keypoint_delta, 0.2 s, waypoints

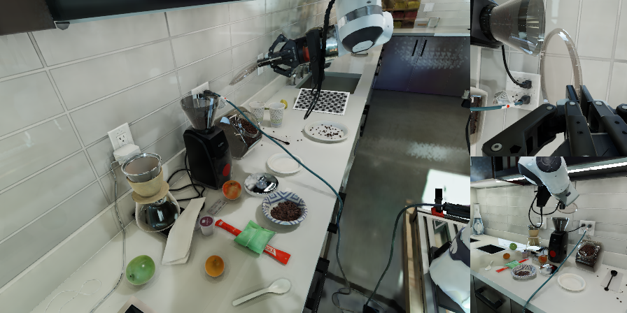R 72 185 808, -94 26 24, -26 -97 4, 9. Camera 626, -3 55 83, 100 6 0

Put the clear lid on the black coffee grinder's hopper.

R449500501498488503504504504
